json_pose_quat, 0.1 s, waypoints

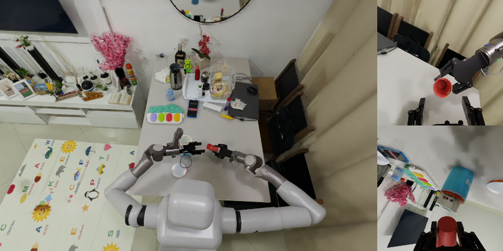R 413 -140 210, 48 69 -53, -87 29 -41, 32. L 403 -49 248, 24 -95 -18, -87 -29 41, 61. Camera -85 9 1313, 51 2 -86, 5 -100 1
{"right": {"position": [0.413, -0.140, 0.210], "rotation": [0.470, -0.586, 0.651, 0.110], "gripper": 0.032}, "left": {"position": [0.403, -0.049, 0.248], "rotation": [0.493, 0.691, -0.333, 0.411], "gripper": 0.061}}

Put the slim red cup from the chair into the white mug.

{"right": {"position": [0.414, -0.140, 0.212], "rotation": [0.471, -0.586, 0.650, 0.109], "gripper": 0.000}, "left": {"position": [0.402, -0.049, 0.248], "rotation": [0.496, 0.689, -0.332, 0.412], "gripper": 0.060}}
